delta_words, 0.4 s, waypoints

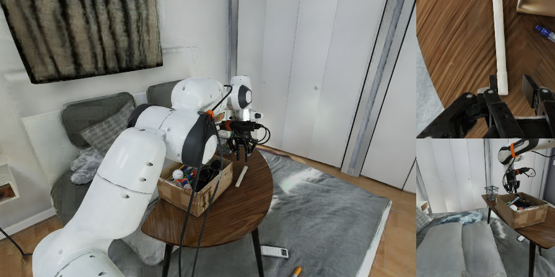R 127 521 817, 1 97 -26, -88 13 45, 36. Camera 590, -2 45 89, 100 5 0

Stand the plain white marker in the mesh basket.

R right 5 down 20 near 3 tipnear 5 ccw 3 tipleft 4 open 1
